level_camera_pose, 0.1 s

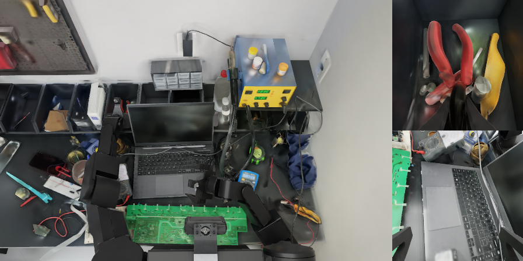R -25 1026 350, -76 54 35, 16 -37 92, 96. L -350 1138 704, 2 76 65, 100 0 -2, 16. Camera 1180, 0 87 49, 100 0 0
R494757338424554535516463592096 L413784426502576565600500498016

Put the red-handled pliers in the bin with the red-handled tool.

R494757338424554535515463592097 L413784426502575566600500497000
